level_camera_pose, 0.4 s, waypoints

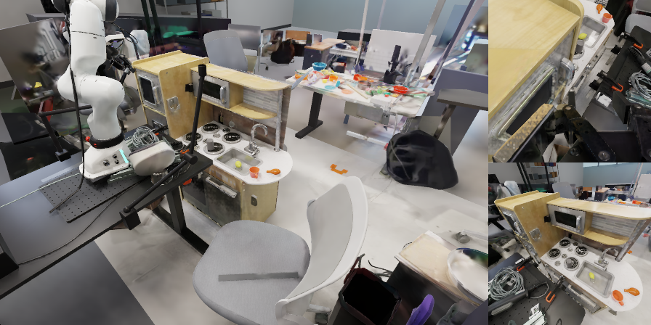R -637 455 1472, 72 67 -19, -13 -14 -98, 50. Camera 903, 0 60 80, 100 -1 0
R341614618572567481487486402050

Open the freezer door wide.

R349630616578562497529458414050
